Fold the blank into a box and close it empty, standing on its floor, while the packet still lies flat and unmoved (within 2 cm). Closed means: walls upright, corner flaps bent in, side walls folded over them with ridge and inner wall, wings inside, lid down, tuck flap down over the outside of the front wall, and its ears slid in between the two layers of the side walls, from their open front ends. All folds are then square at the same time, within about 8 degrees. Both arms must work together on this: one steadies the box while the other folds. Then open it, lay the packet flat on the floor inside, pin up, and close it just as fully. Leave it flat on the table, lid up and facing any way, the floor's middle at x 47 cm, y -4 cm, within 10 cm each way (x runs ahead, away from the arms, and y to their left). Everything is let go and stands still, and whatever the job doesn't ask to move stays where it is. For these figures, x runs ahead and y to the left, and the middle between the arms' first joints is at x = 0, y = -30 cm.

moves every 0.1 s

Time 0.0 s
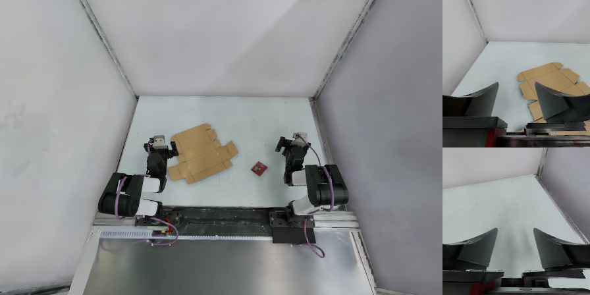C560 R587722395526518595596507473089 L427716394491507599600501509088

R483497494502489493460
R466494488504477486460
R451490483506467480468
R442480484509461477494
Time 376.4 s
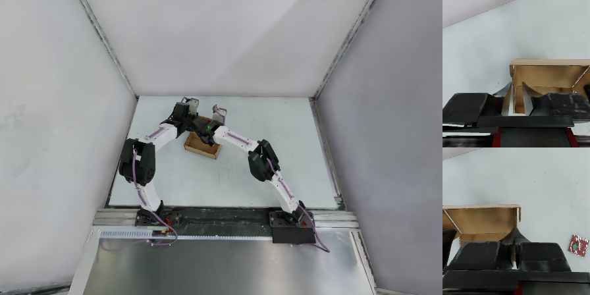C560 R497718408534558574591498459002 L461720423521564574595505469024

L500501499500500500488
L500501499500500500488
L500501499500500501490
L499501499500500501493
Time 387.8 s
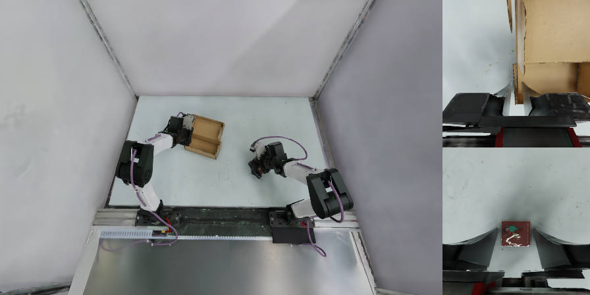C560 R543742370453575547571501570087 L454738408524574562593500464024

R500500500500500500490 L500500500500500500495
R500500500500500500490 L500500500500500500490
R500500500500500500490 L500500500500500500495
R500500500500500500490 L500500500500500500492
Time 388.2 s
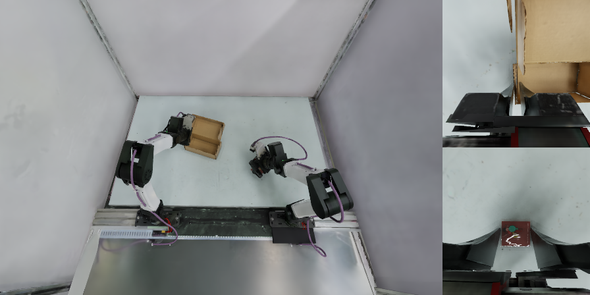C560 R543742370453575547571501570074 L454738408524574562593500464012

R500500500500500500490 L500500500500500500494
R500500500500500500490 L500500500500500500495
R500500500500500500490 L500500500500500500495
R500500500500500500495 L501500500500500500495
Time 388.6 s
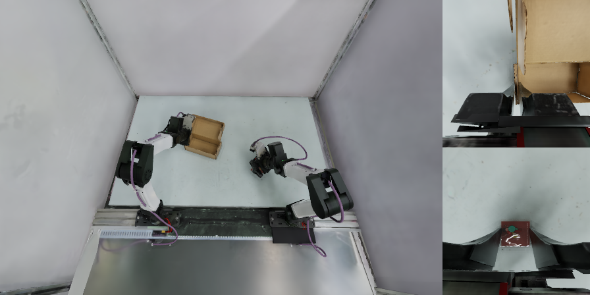C560 R543742370453575547571501570068 L454738408524574562593500464008

R500500500500500500495 L500500500500500500495
R500500500500500500495 L500500500500500500505
R500500500500500500505
hold
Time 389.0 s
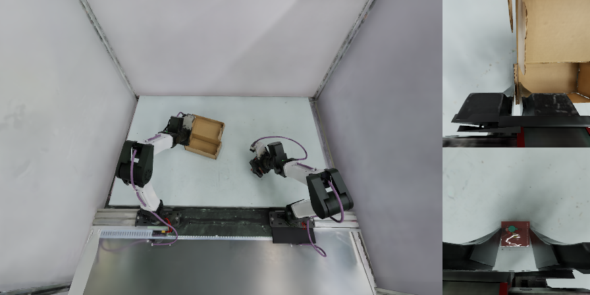C560 R543742370453575547571501570068 L454738408524574562593500464008

hold
R503496493497501498500 L500499498500496500500
R506492486493502497500 L500499496500492500500
R503473497495508498500 L501499493500490499500
R500453512498514498500 L500500490500489499500
R488450527503526499500 L503500486500491499500
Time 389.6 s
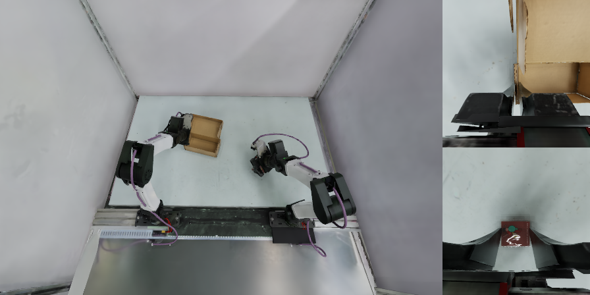C560 R543736371456577547575502566068 L453738409519574564596500472008

R480458531505536500500 L505500483500491500500
R475475520502541499500 L506500481499491499500
R478483517500545499500 L506500481499491499500
R480483520500547498500 L505500480499491499500
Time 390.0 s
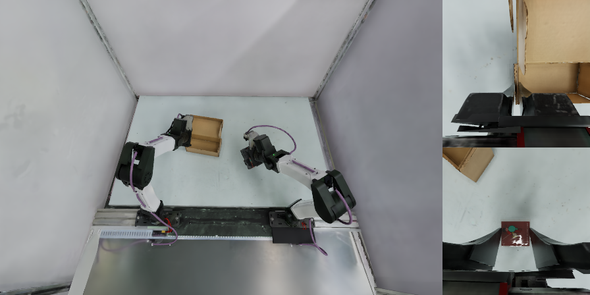C560 R533729376472576558590501543068 L454738407514574566598500480008

R481482521501547498500 L504500480499491500500
R482482520502547497500 L505500479499493500500
R483482517502547496500 L506500479499494500500
R474479520503540498500 L504501481499496500500
